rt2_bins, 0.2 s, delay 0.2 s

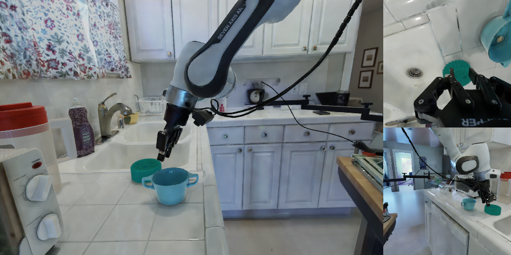R 699 96 74, 32 12 -94, -4 99 11, 40. Camera 425 588 305, 33 -91 -25, -94 -33 -4

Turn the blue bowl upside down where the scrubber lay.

0 113 132 130 150 154 90 139
